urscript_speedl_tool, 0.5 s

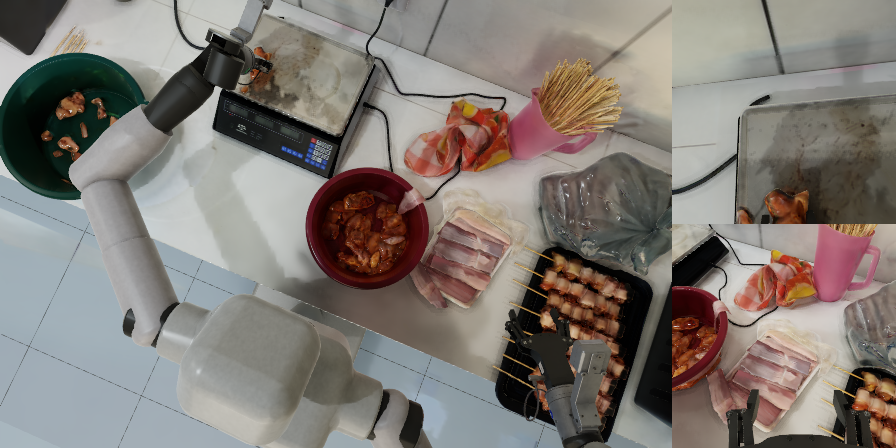R 374 804 -77, -2 61 80, 100 1 2, 70. L -179 930 500, 7 89 46, 90 13 -41, 34. Camera 1078, 0 99 12, 100 0 0

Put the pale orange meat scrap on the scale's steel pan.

speedl(in_tool([0.000, 0.000, 0.000, 0.00, 0.00, 0.00]), a=5) # right
rq_move(0) # right
speedl(in_tool([-0.012, 0.003, 0.024, 0.00, 0.00, 0.00]), a=5) # left
rq_move(134) # left
